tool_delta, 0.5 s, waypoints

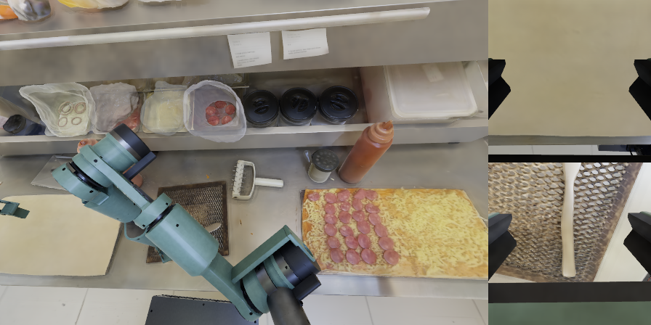R -236 549 112, 0 100 0, 35 -1 -94, 72. L -722 517 170, -1 100 0, 100 1 -5, 75. Camera 624, -7 85 52, 100 8 0

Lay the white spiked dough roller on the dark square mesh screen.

R669432494503483534503 L501499499500500500500
